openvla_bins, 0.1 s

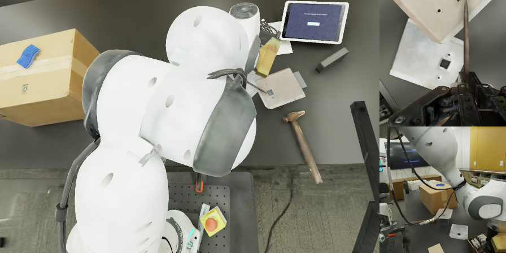R 219 -195 847, 23 30 93, -43 89 -18, 10. Camera 954, -20 -28 -94

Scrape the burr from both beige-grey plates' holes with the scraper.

128 128 128 129 127 127 0
